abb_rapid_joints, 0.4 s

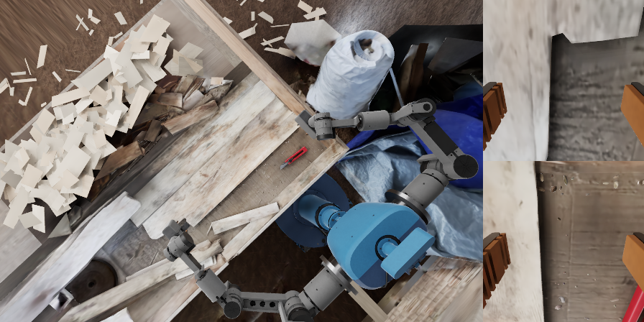R joints -5 84 -58 -94 -87 -39, 460 -200 63, 0 0 -100, -100 -1 0, 56. L joints 0 47 -44 -90 81 89, 528 581 80, 16 -1 -99, -99 0 -16, 57. Camera 523 173 1306, 3 -3 -100, -69 -72 0
T_ROB_R: MoveAbsJ [-5.0,83.5,-57.6,-93.8,-86.7,-39.4], vmax, fine, tool0;
T_ROB_R: g_MoveTo 56.0;
T_ROB_L: MoveAbsJ [0.0,46.9,-44.2,-90.3,80.7,89.2], vmax, fine, tool0;
T_ROB_L: g_MoveTo 57.4;

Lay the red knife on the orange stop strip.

T_ROB_R: MoveAbsJ [-3.0,83.8,-58.4,-92.4,-87.9,-38.7], vmax, fine, tool0;
T_ROB_R: g_MoveTo 56.1;
T_ROB_L: MoveAbsJ [-2.6,41.6,-52.5,-89.6,83.0,86.3], vmax, fine, tool0;
T_ROB_L: g_MoveTo 68.0;
